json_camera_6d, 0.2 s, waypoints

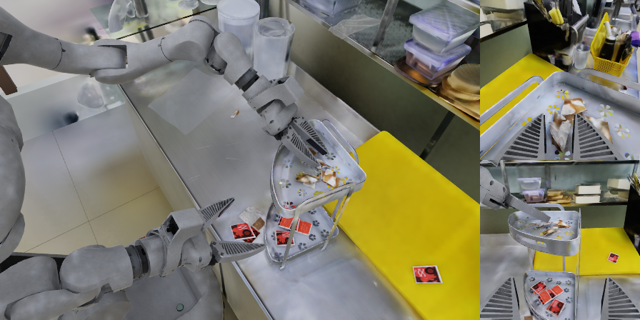R 11 141 743, 78 -14 61, 53 68 -51, 119. L 192 -10 832, 69 71 16, -54 65 -54, 39. Camera 983, 0 -63 -78
{"right": {"position": [0.011, 0.141, 0.743], "rotation": [0.341, -0.720, -0.605, 0.527, 0.679, -0.511], "gripper": 0.119}, "left": {"position": [0.192, -0.010, 0.832], "rotation": [0.483, -0.281, -0.829, -0.542, 0.648, -0.535], "gripper": 0.039}}

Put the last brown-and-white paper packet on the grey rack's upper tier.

{"right": {"position": [0.011, 0.141, 0.743], "rotation": [0.341, -0.720, -0.605, 0.527, 0.679, -0.511], "gripper": 0.119}, "left": {"position": [0.192, -0.011, 0.832], "rotation": [0.477, -0.278, -0.834, -0.543, 0.653, -0.529], "gripper": 0.040}}
